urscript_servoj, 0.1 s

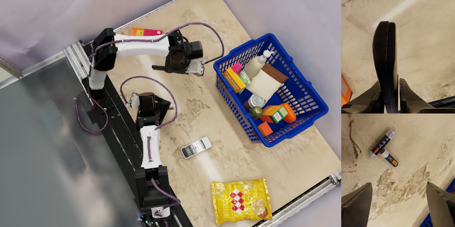R joints 67 105 70 -22 11 -60, 228 70 72, 37 40 -84, 73 44 53, 63. L joints -21 111 95 -70 -4 19, 335 204 108, 7 3 -100, -63 -77 -7, 15. Camera 104 -206 1184, 12 21 -97, 86 -51 -1
servoj([1.1641, 1.8399, 1.2217, -0.3923, 0.1898, -1.0499]) # right
rq_move(74) # right
servoj([-0.3583, 1.9361, 1.6511, -1.2228, -0.0624, 0.3314]) # left
rq_move(213) # left

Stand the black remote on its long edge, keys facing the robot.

servoj([1.1218, 1.9611, 1.4401, -0.6703, 0.1208, -1.2266]) # right
servoj([-0.3141, 2.0081, 1.6236, -1.1820, -0.0328, 0.6464]) # left
rq_move(255) # left
